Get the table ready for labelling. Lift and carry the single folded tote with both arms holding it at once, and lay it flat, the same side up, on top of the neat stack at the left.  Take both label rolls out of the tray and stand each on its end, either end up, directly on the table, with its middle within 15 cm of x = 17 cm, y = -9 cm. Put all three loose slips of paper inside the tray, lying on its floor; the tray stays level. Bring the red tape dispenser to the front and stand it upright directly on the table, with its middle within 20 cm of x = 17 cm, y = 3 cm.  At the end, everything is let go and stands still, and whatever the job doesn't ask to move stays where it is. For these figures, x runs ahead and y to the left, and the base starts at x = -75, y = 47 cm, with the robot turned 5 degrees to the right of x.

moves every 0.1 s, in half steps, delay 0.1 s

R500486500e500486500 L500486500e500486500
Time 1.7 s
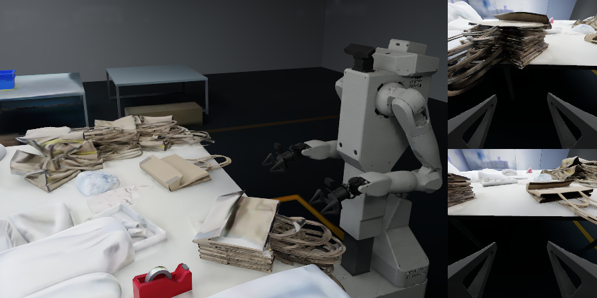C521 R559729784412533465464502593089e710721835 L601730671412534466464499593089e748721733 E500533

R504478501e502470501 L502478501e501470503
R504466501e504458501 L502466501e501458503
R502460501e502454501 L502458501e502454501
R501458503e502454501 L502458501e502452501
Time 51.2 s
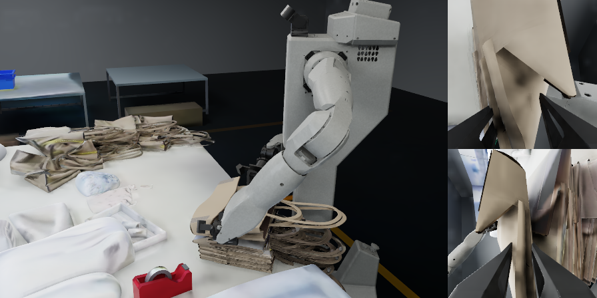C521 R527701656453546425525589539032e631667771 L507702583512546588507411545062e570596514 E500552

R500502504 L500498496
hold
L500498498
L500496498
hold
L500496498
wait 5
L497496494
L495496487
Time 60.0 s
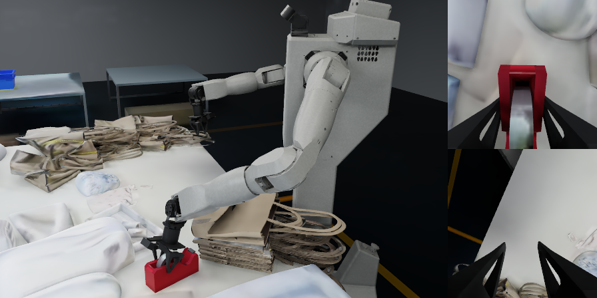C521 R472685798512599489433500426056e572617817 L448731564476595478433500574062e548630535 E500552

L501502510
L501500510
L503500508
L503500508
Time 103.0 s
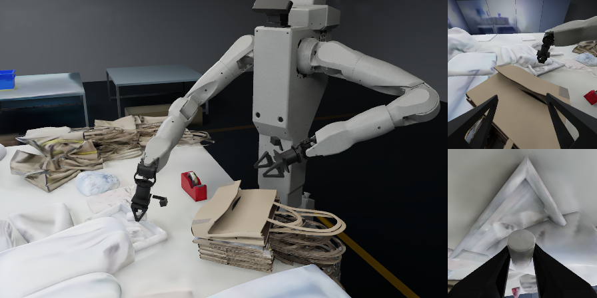C521 R412720638481598489491487401035e457642745 L534667629409532472471501596085e681605630 E500552

R461490595463552473490
R470508583479538484490
R480510570477534485490
R496500539477526485490
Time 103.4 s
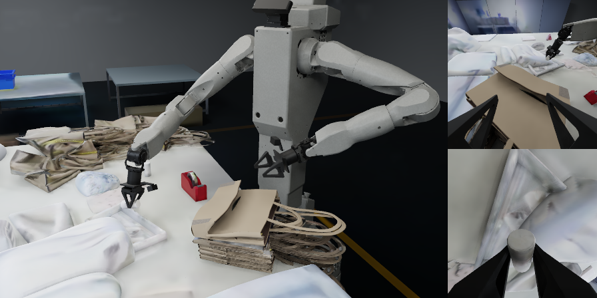C521 R405719655489596473459471413035e455645766 L534667629409532473472501596085e681605630 E500552

R487486541471532483490
R477490547477530488490
R473488556475536485490
R480500555480530485490
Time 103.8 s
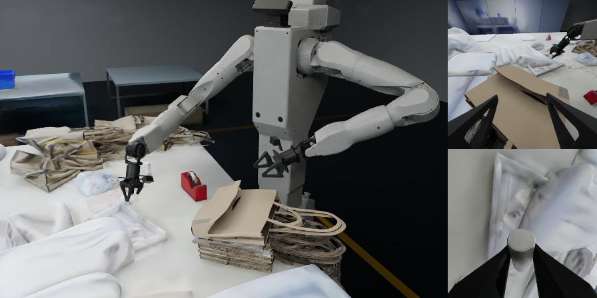C521 R400713660491589456438460432035e457648778 L534667629409532473472501596085e681605629 E500552

R489506556475532482490
R488500549477530485490
R486494553475534482490
R485498551477530485490
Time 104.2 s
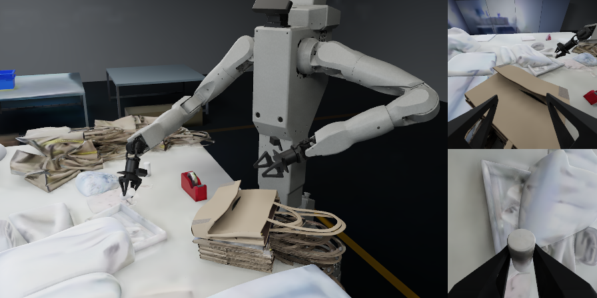C521 R398712667491582443423458452035e461651788 L534667629409532473472501596085e681605629 E500552

R485498554475532485490
R489502550480528485490
R492500553475532482490
R494500543477528485490
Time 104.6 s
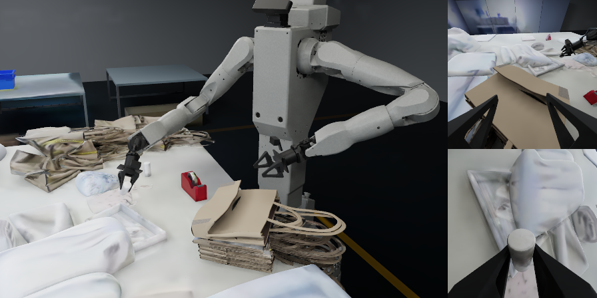C521 R392710679484571432410461481035e469654799 L534667629409532473472501596085e681605629 E500552

R501498548473530483490
R504506546480524485490
R506508557476528483490
R505506545483522488490
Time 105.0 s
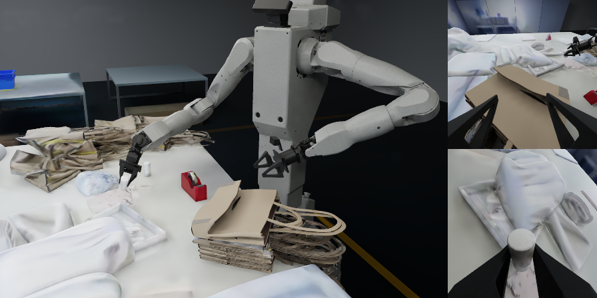C521 R390708687477561425405468503035e477658805 L534667629409532473472501596085e681605629 E500552

R509500555479524486490
R514508545484516490490
R509500562477524491490
R512506547485516491490
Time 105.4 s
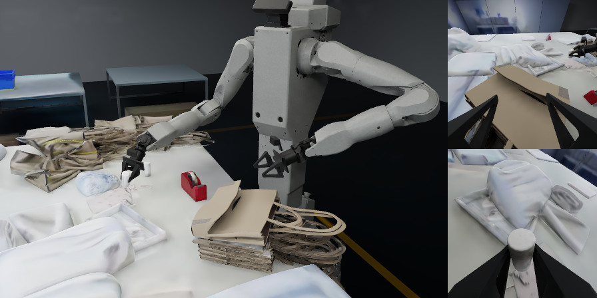C521 R389707698468552421406478524035e488662812 L534667629409532473472501596085e681605629 E500552

R520510566482518491490
R521514548489510493490
R517500571482520494490
R529510595482520494490
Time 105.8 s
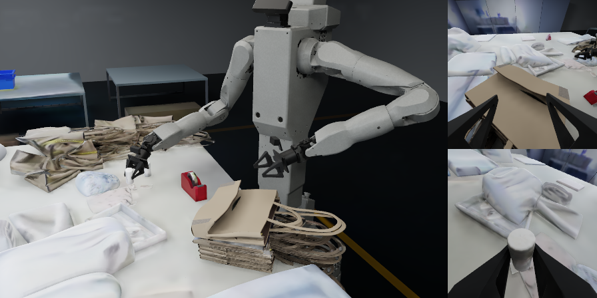C521 R392709710462546420408485536035e499663818 L534667629409532473472501596085e681605629 E500552

R526506577485514497490
R543530591489512493490
R548528603489510496490
R533510582490508500490
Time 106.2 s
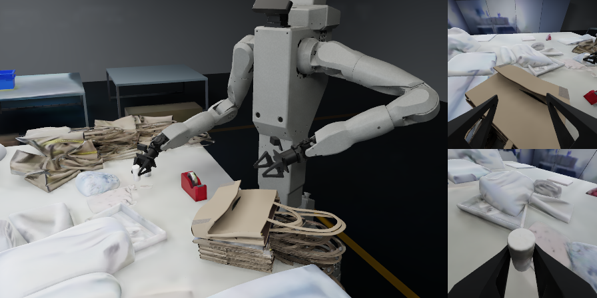C521 R397709727453537420412491547035e512663826 L534667629409532473472501596085e681605629 E500552

R544524596493508498490
R552522615489510499490
R559520635487512500490
R567538649492510499490
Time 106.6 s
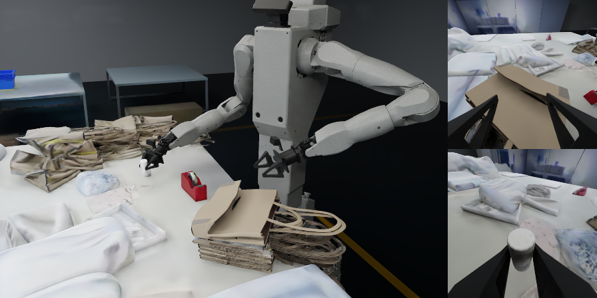C521 R404711749448531420415493553035e526660834 L534667629409532473471501596085e681605630 E500552

R569540645490510498490
R562536640490512498490
R557530637489512499490
R544542608492510499490
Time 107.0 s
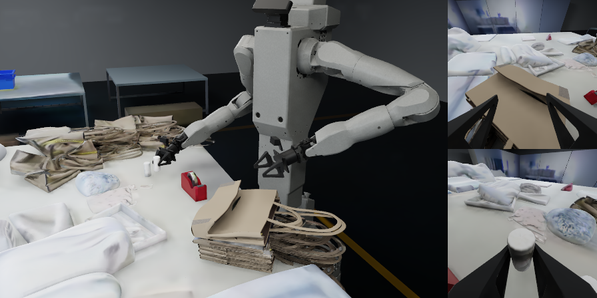C521 R414717773444526422419497558035e539656840 L534667629409532473471501596085e681605630 E500552

R534554580494508499490e533512481
R519562539e509528464
R505562503
R497550487
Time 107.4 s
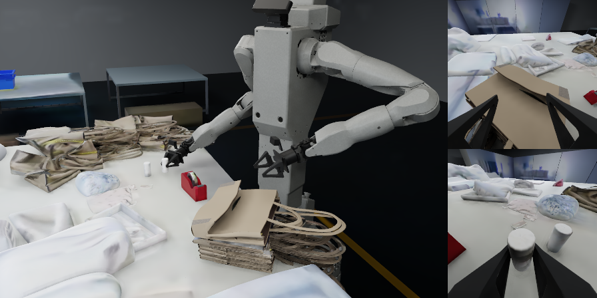C521 R421729790439525424422500563035e545656838 L534667629409532473472501596085e681605629 E500552

R491532489
R491514495
R493506498
R494502499501498502527
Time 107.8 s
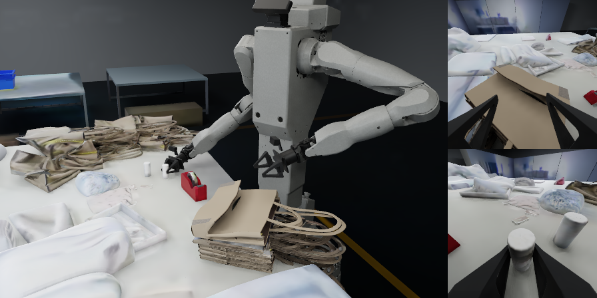C521 R421735788439524424422500562035e542659834 L534667629409532473472501596085e681605629 E500552

R496502498501498502527
R496500498500500500525
R496498498500500500506
R496498498
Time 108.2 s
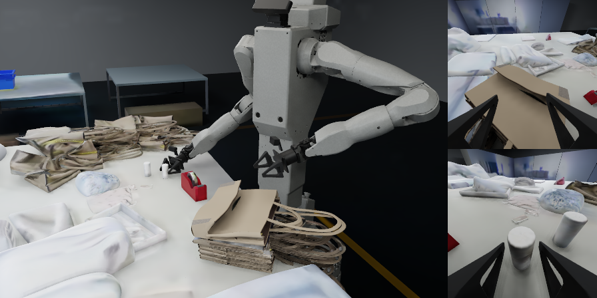C521 R421736788439524424422500562061e542659835 L534667629409532473472501596085e681605629 E500552

R496498498
R496498498
R496498498
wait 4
R503488503
R506476508
R515448516
R524430532
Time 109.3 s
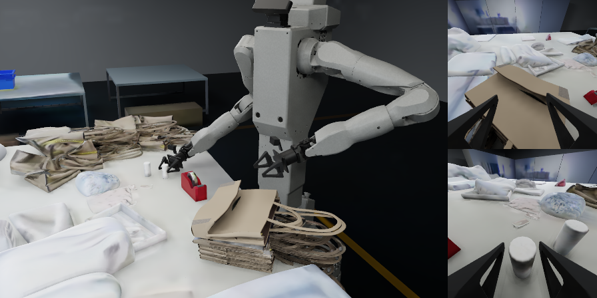C521 R420729787441523423421500561061e544658837 L534667629409532473472501596085e681605629 E500552

R517430515503498500500
R509442485506496501500e534492503
R483458434508490504500e502516480
R460462388507486505500
